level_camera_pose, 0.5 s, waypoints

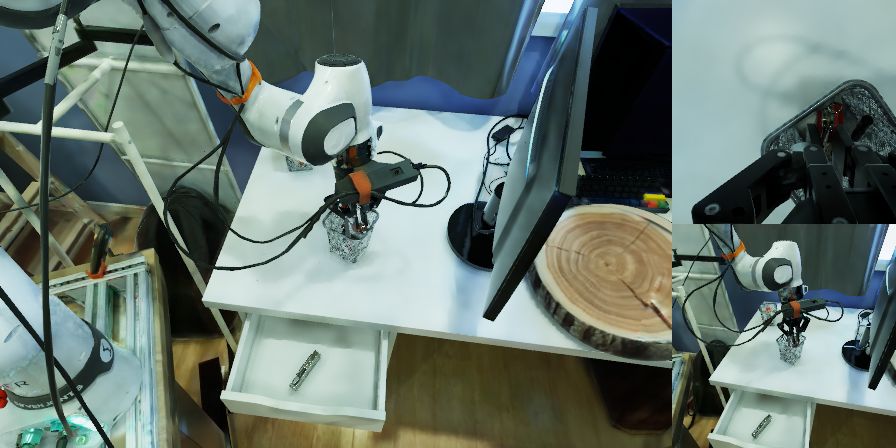R 50 650 527, 13 99 -11, -93 8 -36, 15. Camera 764, 0 78 62, 100 0 0
R512663382513599489407508464015

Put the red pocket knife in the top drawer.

R511639365508599488405504470000
